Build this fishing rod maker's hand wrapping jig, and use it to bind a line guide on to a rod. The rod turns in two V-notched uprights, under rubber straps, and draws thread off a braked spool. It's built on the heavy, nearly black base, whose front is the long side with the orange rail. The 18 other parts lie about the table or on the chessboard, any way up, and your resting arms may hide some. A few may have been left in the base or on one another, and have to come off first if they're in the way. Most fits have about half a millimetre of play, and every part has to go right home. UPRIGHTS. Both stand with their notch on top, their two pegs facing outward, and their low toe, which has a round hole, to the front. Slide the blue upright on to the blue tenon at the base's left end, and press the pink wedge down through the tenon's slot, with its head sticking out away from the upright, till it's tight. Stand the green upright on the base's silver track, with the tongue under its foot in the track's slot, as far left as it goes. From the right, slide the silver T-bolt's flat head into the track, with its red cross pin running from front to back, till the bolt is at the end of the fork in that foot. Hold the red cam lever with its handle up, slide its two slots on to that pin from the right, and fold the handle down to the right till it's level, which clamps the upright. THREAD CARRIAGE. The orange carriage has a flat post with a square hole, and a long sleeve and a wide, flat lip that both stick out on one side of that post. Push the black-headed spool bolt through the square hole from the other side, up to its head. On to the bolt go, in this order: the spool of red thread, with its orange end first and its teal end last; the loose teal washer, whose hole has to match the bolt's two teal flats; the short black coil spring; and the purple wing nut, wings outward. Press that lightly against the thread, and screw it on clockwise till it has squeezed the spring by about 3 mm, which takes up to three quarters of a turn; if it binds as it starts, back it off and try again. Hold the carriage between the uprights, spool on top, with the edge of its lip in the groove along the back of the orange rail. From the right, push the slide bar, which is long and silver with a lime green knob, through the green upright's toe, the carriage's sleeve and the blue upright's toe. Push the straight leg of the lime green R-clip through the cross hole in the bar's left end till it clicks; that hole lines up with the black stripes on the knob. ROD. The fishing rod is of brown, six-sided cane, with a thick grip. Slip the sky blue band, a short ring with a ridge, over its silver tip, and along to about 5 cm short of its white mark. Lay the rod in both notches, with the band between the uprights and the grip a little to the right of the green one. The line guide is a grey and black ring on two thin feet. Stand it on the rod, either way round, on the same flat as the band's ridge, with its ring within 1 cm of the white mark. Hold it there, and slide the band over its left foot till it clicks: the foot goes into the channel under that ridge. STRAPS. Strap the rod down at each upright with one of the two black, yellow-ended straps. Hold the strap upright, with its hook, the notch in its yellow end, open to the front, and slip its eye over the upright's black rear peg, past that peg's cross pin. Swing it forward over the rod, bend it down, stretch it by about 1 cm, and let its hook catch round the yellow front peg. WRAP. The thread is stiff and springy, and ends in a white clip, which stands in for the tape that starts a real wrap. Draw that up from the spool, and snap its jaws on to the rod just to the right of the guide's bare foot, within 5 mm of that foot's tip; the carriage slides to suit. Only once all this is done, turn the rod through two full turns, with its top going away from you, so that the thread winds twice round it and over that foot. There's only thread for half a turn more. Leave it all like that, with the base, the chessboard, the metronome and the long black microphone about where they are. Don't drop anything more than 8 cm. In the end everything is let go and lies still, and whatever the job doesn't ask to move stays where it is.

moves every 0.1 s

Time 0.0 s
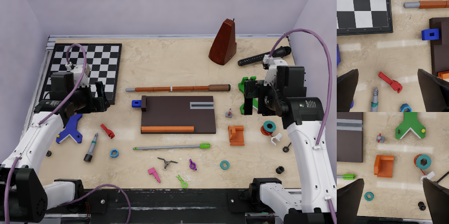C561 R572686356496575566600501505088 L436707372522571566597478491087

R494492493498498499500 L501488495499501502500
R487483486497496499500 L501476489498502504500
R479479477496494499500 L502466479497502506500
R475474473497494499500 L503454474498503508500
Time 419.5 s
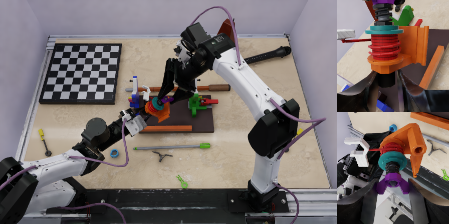C561 R497682359436577497577564498044 L485697357580503560553544428025

R499499499484522501490 L501496500
R499499499484522501490 L501496500
R499498499484522501490 L501496500
R499498499484522500490 L500496500
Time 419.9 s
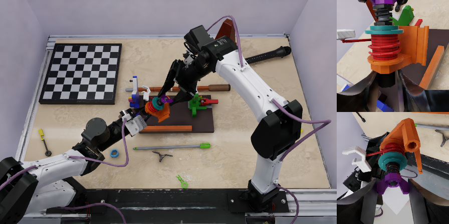C561 R497682359436576497573560467044 L485697357580502560553544428025

R499499499484522500490 L500496500
R499499499484522500490 L500497500
R499499499484522500490 L500497500
R499500499484522500490 L500498500
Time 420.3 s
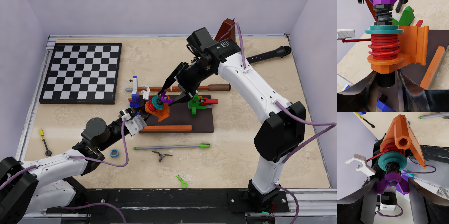C561 R496681359435576497564552443044 L485697357580502560553545428025

R499501499484522500490 L501499499
R499501499484522500490
R499502499483522499490
R499502498483522499490
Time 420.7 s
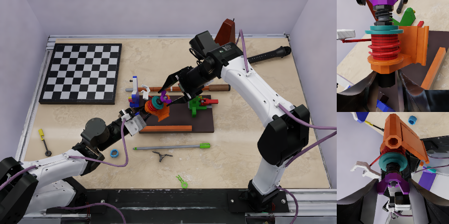C561 R496681358435576497550540423044 L484696357580501560554545428025

R499503498483522499490
R499503498488516499490
R499503498493510499490
R499503498498505499490
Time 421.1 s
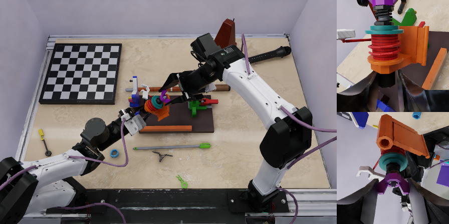C561 R496681359435576497538530412044 L484696358579500561554545429025

R500504497 L501502499
R500504497 L501502498
R500504497 L501502498
R500504498 L501502499
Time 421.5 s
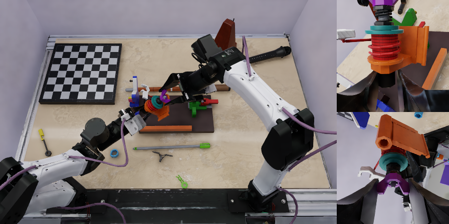C561 R496680359434575499535529411044 L484696358579500561554545429025

R500504498 L501502499
R500504498 L501502499
R500504498 L501502499
R500504498 L501502499
